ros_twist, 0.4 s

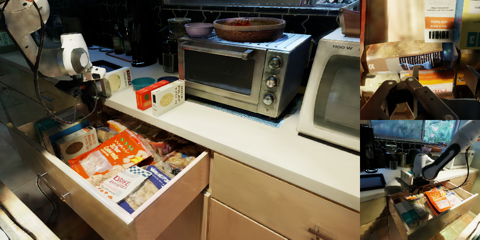R 547 278 191, 8 -1 -100, 9 100 0, 64. Camera 31 -589 673, 69 53 -49, 60 -80 -3

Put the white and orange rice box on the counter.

twist: {linear: {x: -0.004, y: -0.003, z: -0.072}, angular: {x: 0.00, y: 0.01, z: 0.00}}
gripper: {position: 0.064}
